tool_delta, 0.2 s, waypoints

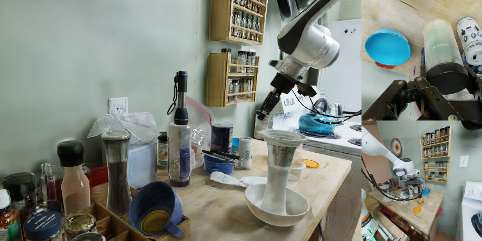R 305 157 865, -45 88 13, -27 1 -96, 50. Camera 339, 0 21 98, 100 -2 0

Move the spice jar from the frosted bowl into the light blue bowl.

R478465524506502512460
